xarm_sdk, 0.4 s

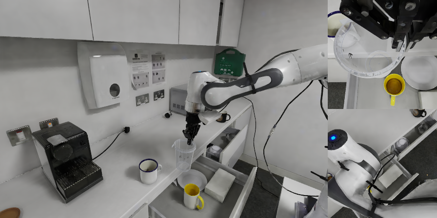R 563 179 174, 2 9 -100, -1 -100 -9, 8. Camera 228 773 601, 61 -71 -35, -76 -65 0
arm.set_servo_cartesian([562.7, 178.7, 173.9, -174.8, -1.0, -0.6])
arm.set_gripper_position(79)

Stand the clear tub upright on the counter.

arm.set_servo_cartesian([637.7, 154.6, 166.7, -175.0, 0.0, -0.7])
arm.set_gripper_position(3)
